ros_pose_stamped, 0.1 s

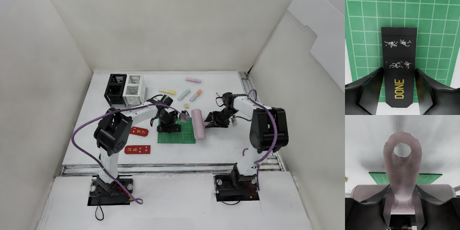R 306 -206 53, -1 34 -94, -100 -2 0, 29. L 311 9 23, -3 -50 -87, -100 2 2, 49. Camera -110 19 852, 52 -3 -85, -4 -100 0
right_pose: {position: {x: 0.3063, y: -0.2056, z: 0.0528}, orientation: {x: -0.702, y: 0.690, z: 0.125, w: 0.121}}
right_gripper: {position: 0.0294}
left_pose: {position: {x: 0.3111, y: 0.0094, z: 0.0232}, orientation: {x: 0.678, y: -0.688, z: 0.175, w: 0.192}}
left_gripper: {position: 0.0489}

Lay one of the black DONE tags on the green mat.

right_pose: {position: {x: 0.3062, y: -0.2058, z: 0.0527}, orientation: {x: -0.702, y: 0.690, z: 0.125, w: 0.121}}
right_gripper: {position: 0.0000}
left_pose: {position: {x: 0.3114, y: -0.0149, z: 0.0284}, orientation: {x: 0.666, y: -0.688, z: 0.193, w: 0.214}}
left_gripper: {position: 0.0384}
